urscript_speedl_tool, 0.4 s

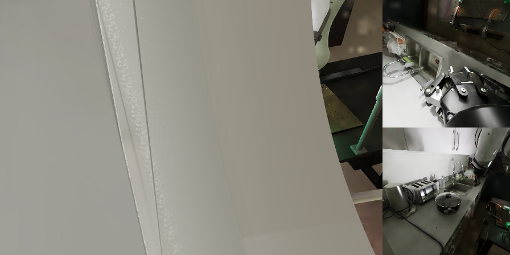R 95 877 1012, -31 83 46, 49 55 -67, 37. Camera 1162, 0 70 71, 100 0 0

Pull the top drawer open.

speedl(in_tool([-0.046, 0.135, -0.023, 0.21, -0.20, -0.20]), a=5)
rq_move(148)
